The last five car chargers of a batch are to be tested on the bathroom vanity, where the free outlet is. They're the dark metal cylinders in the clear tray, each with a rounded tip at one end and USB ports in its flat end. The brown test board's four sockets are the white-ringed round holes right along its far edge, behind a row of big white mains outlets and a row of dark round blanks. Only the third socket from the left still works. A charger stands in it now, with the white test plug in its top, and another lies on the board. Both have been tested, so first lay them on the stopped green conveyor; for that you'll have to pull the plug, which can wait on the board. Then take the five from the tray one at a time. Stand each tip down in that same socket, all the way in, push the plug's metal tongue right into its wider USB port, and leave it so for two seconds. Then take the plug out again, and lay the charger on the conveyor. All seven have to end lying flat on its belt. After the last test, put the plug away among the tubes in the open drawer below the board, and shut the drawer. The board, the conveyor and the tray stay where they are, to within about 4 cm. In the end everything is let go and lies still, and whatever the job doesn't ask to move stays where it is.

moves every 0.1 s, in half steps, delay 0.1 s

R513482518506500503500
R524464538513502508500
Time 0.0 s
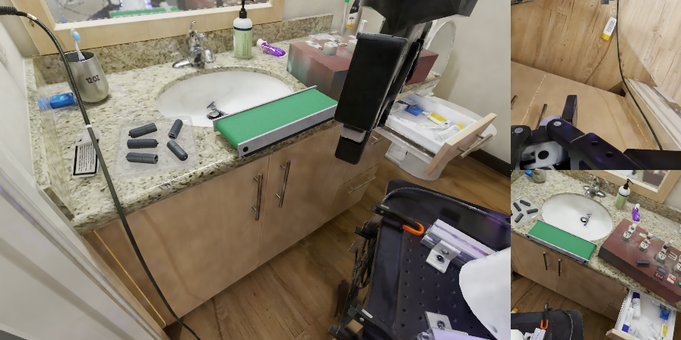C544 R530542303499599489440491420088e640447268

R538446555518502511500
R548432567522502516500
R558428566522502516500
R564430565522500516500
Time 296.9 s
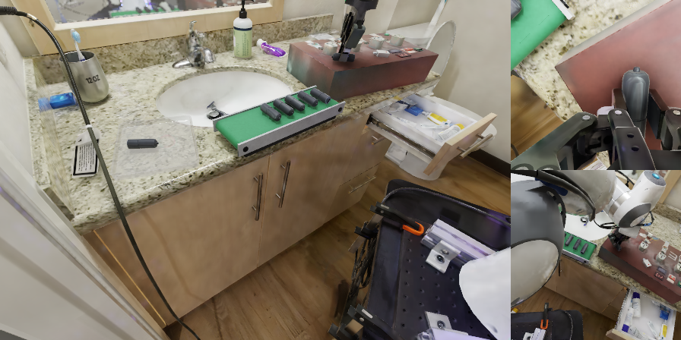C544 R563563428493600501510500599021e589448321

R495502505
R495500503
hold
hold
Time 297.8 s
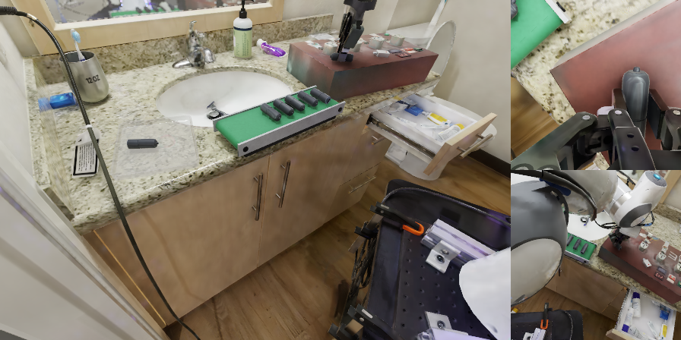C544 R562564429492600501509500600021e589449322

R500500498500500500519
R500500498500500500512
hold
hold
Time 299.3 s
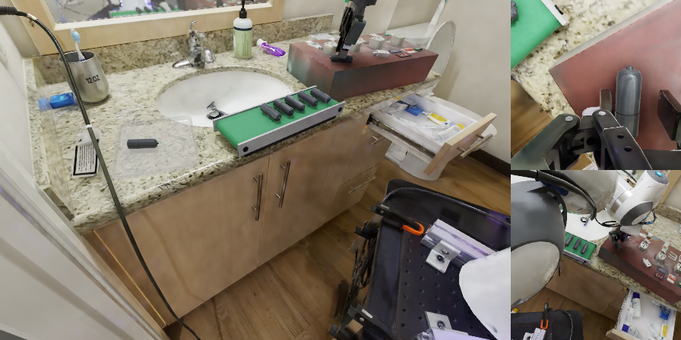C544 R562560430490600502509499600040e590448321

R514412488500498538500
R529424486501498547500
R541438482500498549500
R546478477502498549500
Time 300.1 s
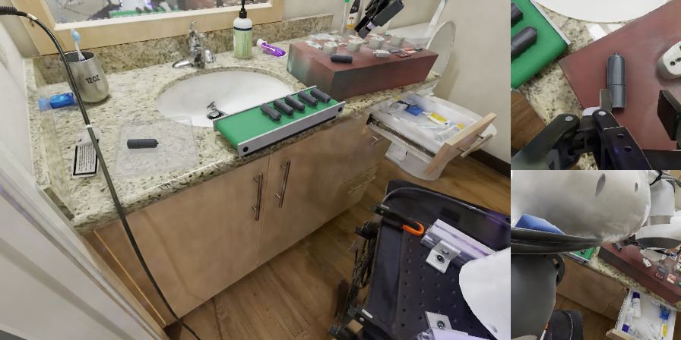C544 R570549430447584506510499600040e600444317

R503564492502498539500
R497550495499498528500
R488538498499498516500
R480526499499496508500
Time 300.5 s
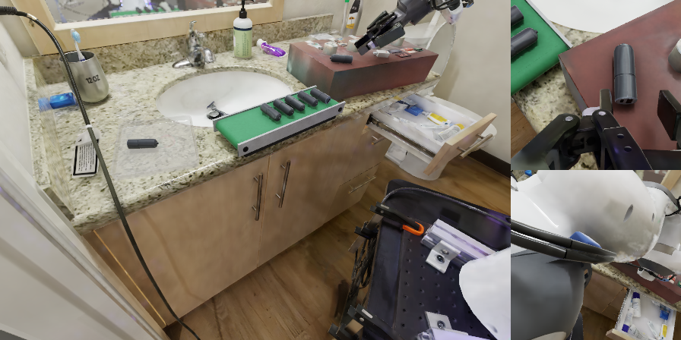C544 R572558429432573507510499600040e601447323

R476516498499496506500
R482510499
R486510500
R488512502
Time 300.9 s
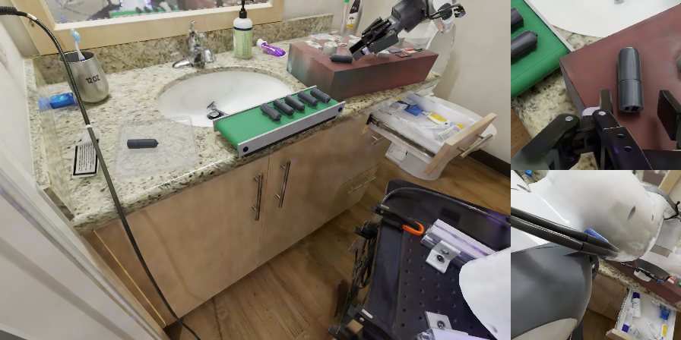C544 R569560429430571507508499600040e600448325

R486516502
R486518502
R488518502
R493514503
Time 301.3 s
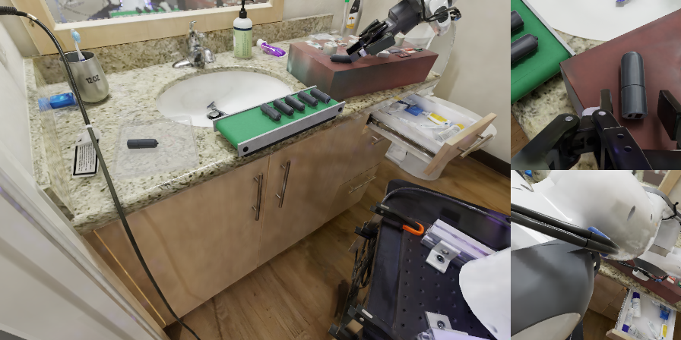C544 R567562428429570506508499600040e600449326

R497510506
R499508506
R499506506
R499506506
R499506506
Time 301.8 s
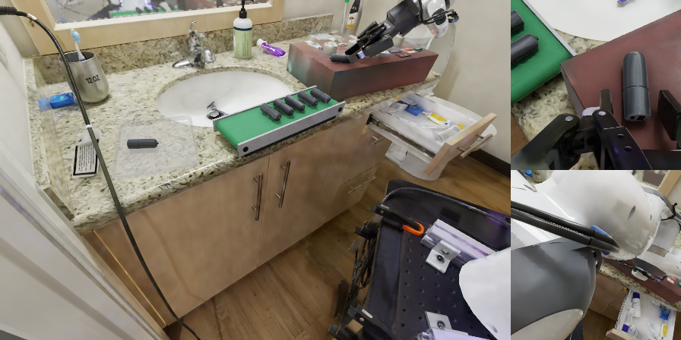C544 R567562428429570506508500600040e599449326

R499504504
hold
hold
hold
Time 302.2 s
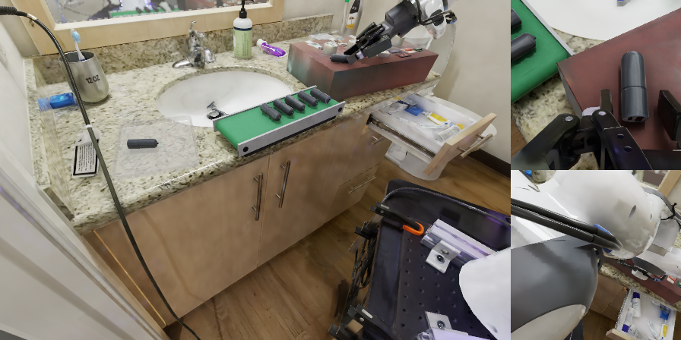C544 R566563429429570505508500600040e599450327

hold
hold
hold
hold
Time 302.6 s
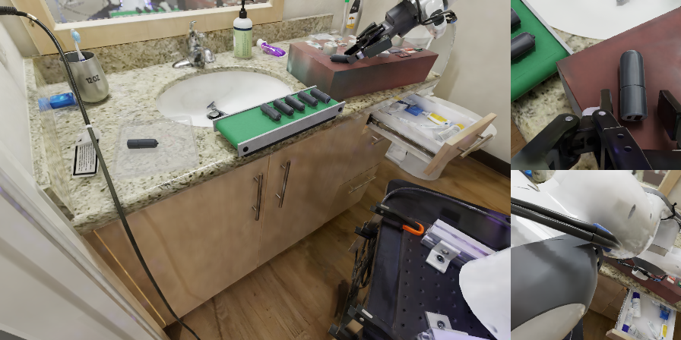C544 R567563429429570506508500600040e599450327

hold
R500498500498502500460
R500498500498502500460
R500498500498502500462
R498498500498502500472
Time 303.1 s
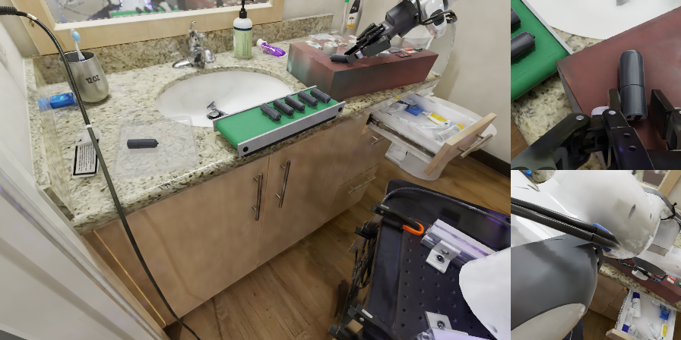C544 R567563429429570506508500600025e599450327

R498498500498502500479
R500498498500500500479
R500498498500500500479
R500500498
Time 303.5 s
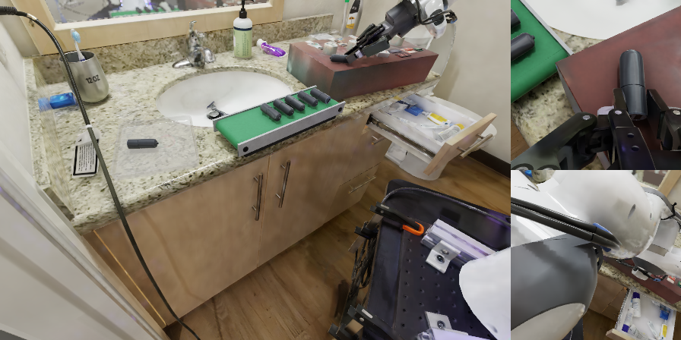C544 R567563429429570506508500600021e599449327

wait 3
R500480500500500498490
R500460500501498496490
R504438503505494483490
R508424503509488471490
R512418512510484461490
R513418520513482456490
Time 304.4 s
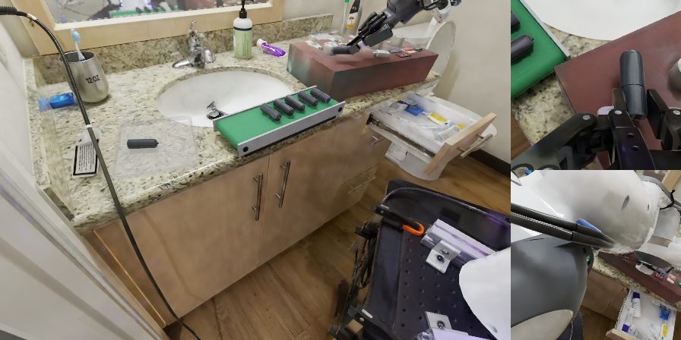C544 R567556431435576506505497600021e599448323

R521430534514482452490
R527442543514482450490
R534458554512482449490
R539468561512480449490
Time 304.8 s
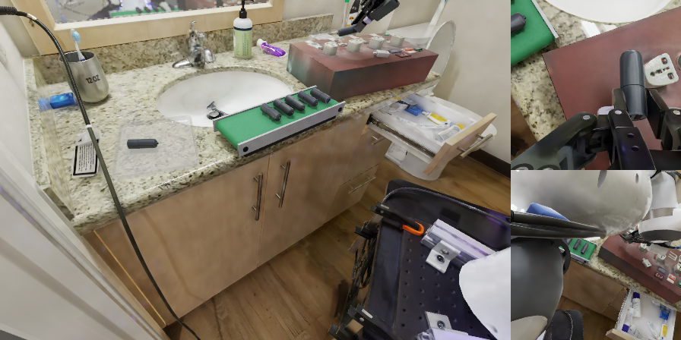C544 R569545436455589507495489599021e598445318

R543480570512480449490
R544490578513480447490
R545500584513482447490
R544506588511482445490
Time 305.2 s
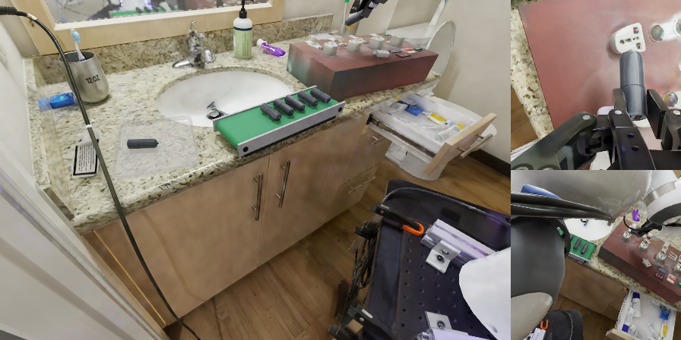C544 R574539444477597511482484597021e595446320

R544510590511480445490
R544512590511480445490
R546514593511480445490
R548516591511480445490
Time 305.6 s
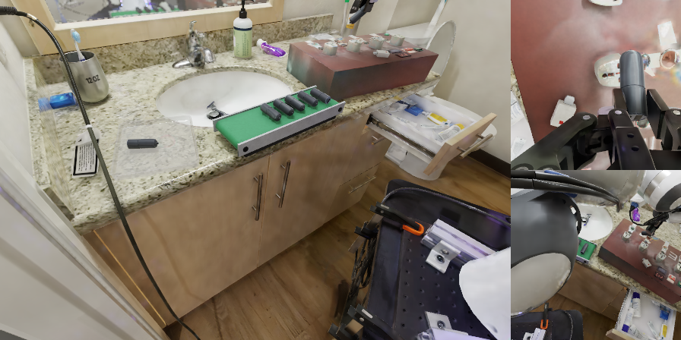C544 R579539455501598517469484594021e590451326

R548520591513480445490
R548524591513480445490
R546528589511480443490
R545532584511482445490
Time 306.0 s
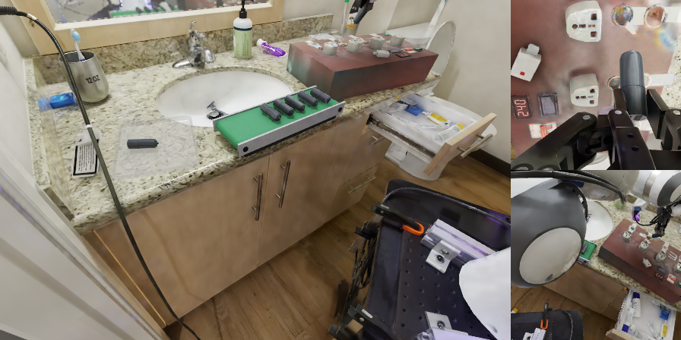C544 R584540467523594526456486589021e584457333

R536526565507486459490
R533528558506488461490
R532526552506488462490
R533526548508488465490
